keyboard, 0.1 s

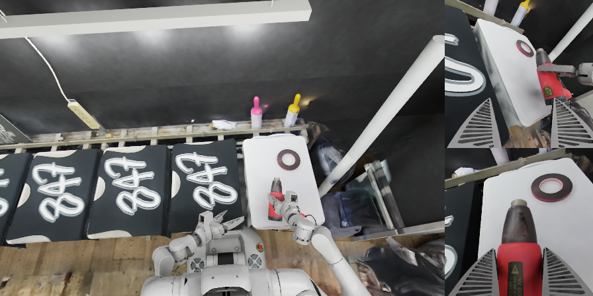R 268 1210 307, -10 79 61, 98 18 -7, 78. L 35 1176 199, 70 52 50, 71 -59 -38, 100. Camera 1316, -2 90 44, 100 2 0

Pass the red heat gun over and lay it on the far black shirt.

R> d5 r4 s7 i2 e2 l1 x41 L> d25 f3 s2 k2 e3 l3
